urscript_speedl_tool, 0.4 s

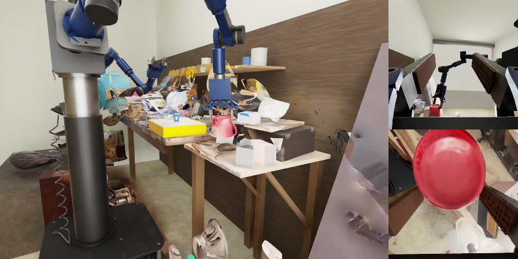R 112 145 943, 8 98 20, 97 -3 -24, 74. L -201 -158 1391, 36 -49 -80, -92 -6 -38, 52. Camera 261, 0 18 98, 100 0 0

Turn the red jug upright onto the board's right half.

speedl(in_tool([-0.001, -0.021, -0.036, 0.00, 0.00, 0.00]), a=5) # right
rq_move(29) # right
speedl(in_tool([0.000, 0.000, 0.000, 0.00, 0.00, 0.00]), a=5) # left
rq_move(74) # left
